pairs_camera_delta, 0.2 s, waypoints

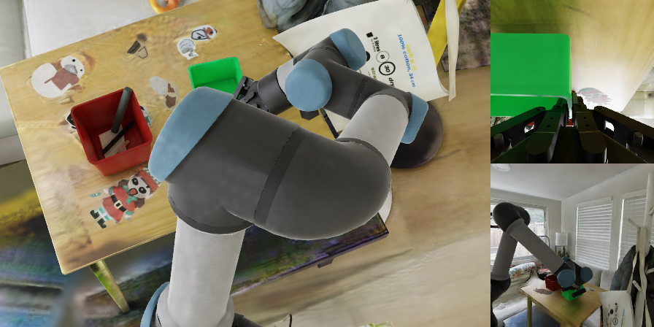R -34 -82 1276, -74 40 54, 23 91 -35, 3. Camera 1744, 0 -42 -91

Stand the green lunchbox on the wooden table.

position x=+0 y=+10 z=+20 rotation rx=-0.3 ry=+0.0 rz=+0.0 grip=-3
